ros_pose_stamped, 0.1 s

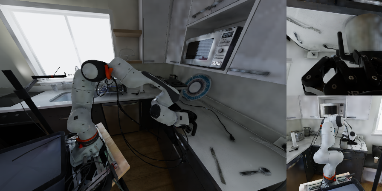R 528 -501 162, 72 -33 -61, 41 91 -1, 41. Camera 14 -583 619, 61 65 -45, 73 -69 0
pose: {position: {x: 0.5282, y: -0.5007, z: 0.1617}, orientation: {x: 0.188, y: 0.877, z: -0.098, w: 0.430}}
gripper: {position: 0.0411}

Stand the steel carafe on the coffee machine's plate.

pose: {position: {x: 0.5365, y: -0.5127, z: 0.1631}, orientation: {x: 0.181, y: 0.874, z: -0.115, w: 0.435}}
gripper: {position: 0.0418}
